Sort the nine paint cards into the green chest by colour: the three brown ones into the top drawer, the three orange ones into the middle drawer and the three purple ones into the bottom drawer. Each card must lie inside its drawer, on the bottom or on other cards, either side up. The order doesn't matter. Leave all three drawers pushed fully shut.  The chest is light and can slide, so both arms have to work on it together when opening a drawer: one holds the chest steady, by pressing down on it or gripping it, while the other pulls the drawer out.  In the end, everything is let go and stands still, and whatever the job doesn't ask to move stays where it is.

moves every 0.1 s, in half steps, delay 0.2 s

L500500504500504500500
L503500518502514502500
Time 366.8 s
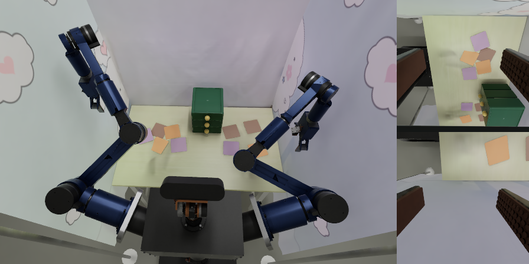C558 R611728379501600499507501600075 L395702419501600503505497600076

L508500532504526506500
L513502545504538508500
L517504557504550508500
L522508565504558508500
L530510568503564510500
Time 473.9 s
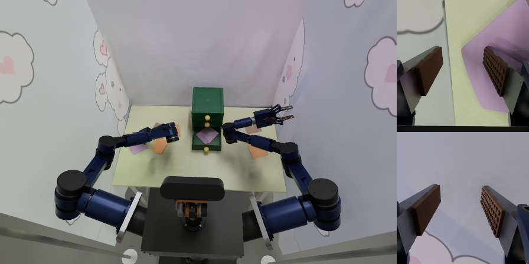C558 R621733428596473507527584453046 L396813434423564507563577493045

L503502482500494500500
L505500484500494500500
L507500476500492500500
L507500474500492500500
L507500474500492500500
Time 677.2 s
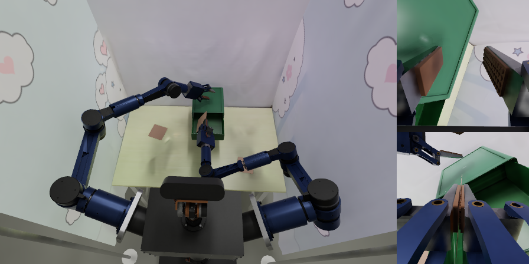C558 R511755432503526596585550484001 L520749473568564534557423529045

R500500500500500500533
R500500500500500500515
R500500500500500500505
hold
hold
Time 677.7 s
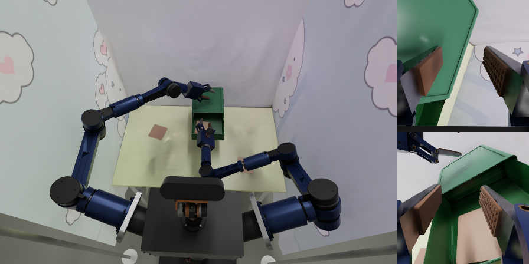C558 R511756432503526596585550484043 L520749473568564534557423529045

hold
R499498490
R501494480
R499496486
R499498488
R499496484
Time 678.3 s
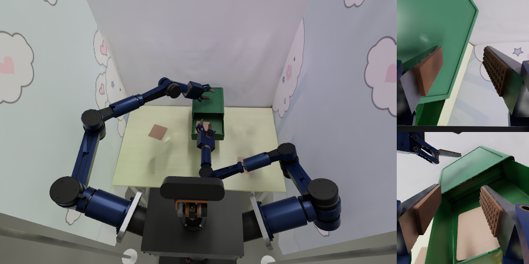C558 R511755430503526596585550484044 L520749473568564534557423529045

R499498484
R499498486
R499496486
R499496486
R499498490
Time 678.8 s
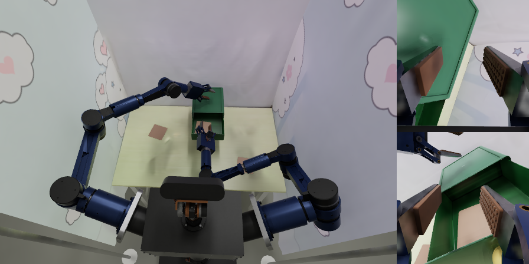C558 R511754426503526596585550484044 L520749473568564534557423529045

R500488492502500500509
R500476494506500500509
R500478494506500500506
R500484496504500500494
R498484498504500500495
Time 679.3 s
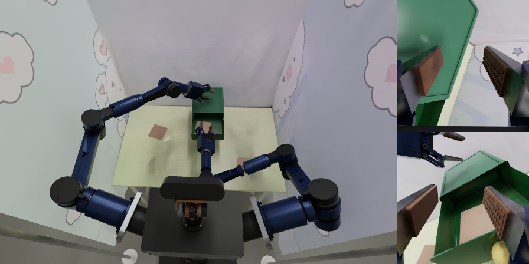C558 R511751424503524597585551485051 L520749473568564534557423529045

R498492498502500500495
hold
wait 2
R508502502500504502500
R530506504499512510500
R554512507497524520500
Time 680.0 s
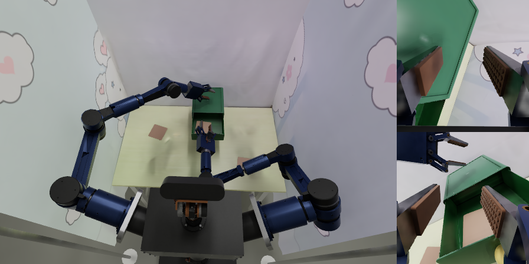C558 R511749423503522598585551486046 L520749473568564534557423529045

R575512510497534524500
R580510506501538526500
R580508502503538526500
R574506498503534522500
R558500495505528516500
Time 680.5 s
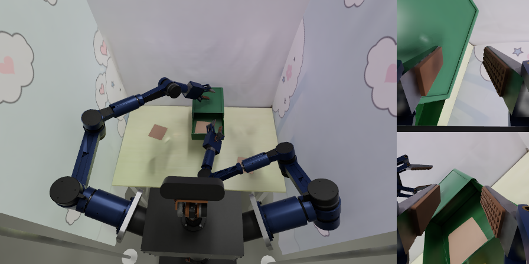C558 R528752424526525593564568464046 L520749473568564534557423529045

R534500496504516508500
R510500499
hold
hold
hold
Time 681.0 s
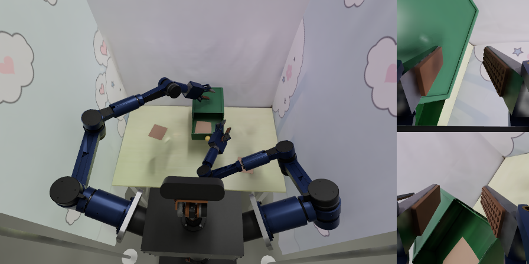C558 R539752424539526589551574456046 L520749473568564534557423529045

hold
R502502500500502502500
R508512502498504506500
R514524503496508508500
R520534503497514512500
R526544501497520516500
R532550500497524518500
R538556498497528522500
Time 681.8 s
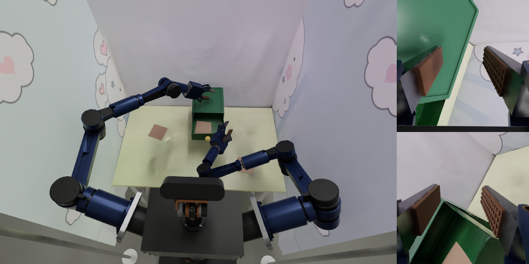C558 R543758424544531584540577451046 L520749473568564534557423529045

R542562492497532524500
R545564487499536524500
R547566481499540524500
R549566475501542524500
R548564469505544524500
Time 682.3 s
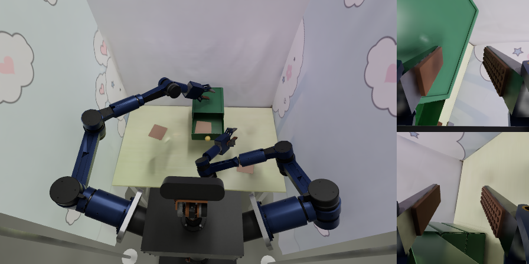C558 R554775422559544567504582443046 L520749473568564534557423529045

R548562463505548524500
R544558459505550522500
R538552458507550518500
R533546454509548516500
R529542452509548514500
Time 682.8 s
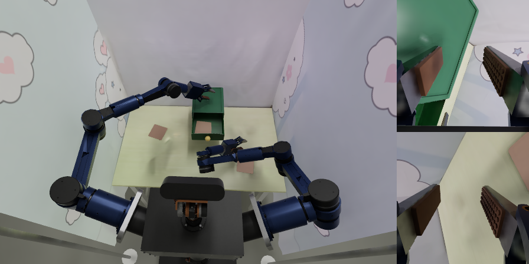C558 R567792412573556539461581456046 L520749473568564534557423529045

R523538453509546512500
R518532455509542510500
R514526459508538508500
R508520465508532504500
R504516472506524504500
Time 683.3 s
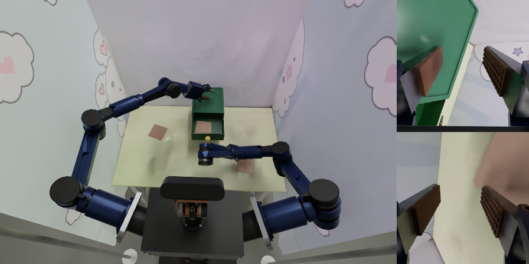C558 R574803400577563511438578486046 L520749473568564534557423529045

R503512478504518504500
R503504488502512500500
R500500496
hold
hold
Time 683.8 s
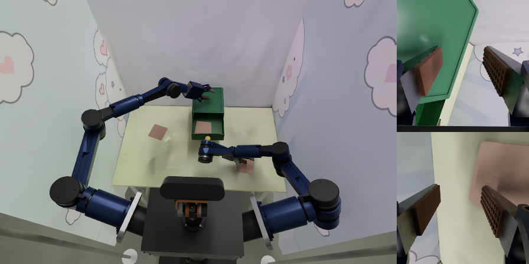C558 R575806394576565500435576500046 L520749473568564534557423529045

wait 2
R500512500
R500526500
R500520498
R500514498
R500516500
